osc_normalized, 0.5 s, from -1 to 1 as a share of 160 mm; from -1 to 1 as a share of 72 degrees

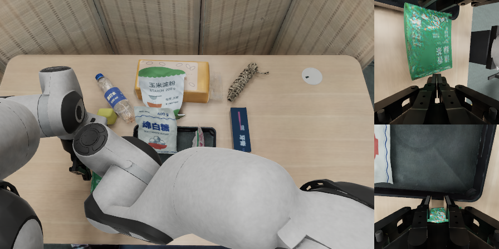R 376 187 78, -1 0 -100, -100 -10 1, 22. L 374 306 84, -57 -6 -82, -82 -7 58, 1. Camera 216 -9 884, 39 3 -92, 7 -100 0

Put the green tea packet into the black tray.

[0.005, -0.436, 0.019, -0.001, 0.003, -0.028, 0.48, 0.024, -0.440, 0.018, -0.004, -0.002, -0.027, 1.00]
